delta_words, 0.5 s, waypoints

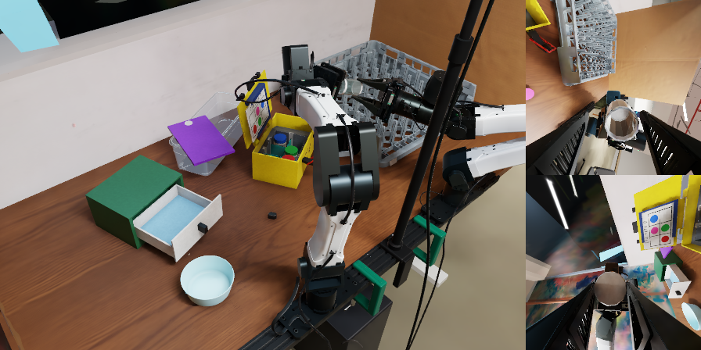R 235 569 970, -93 -17 34, -25 95 -21, 39. L 183 560 960, 65 33 69, 24 -94 23, 65. Camera 881, 0 66 75, 100 0 0

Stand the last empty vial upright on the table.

R near 1 tipaway 0 close 39 L up 5 tipaway 1 close 65
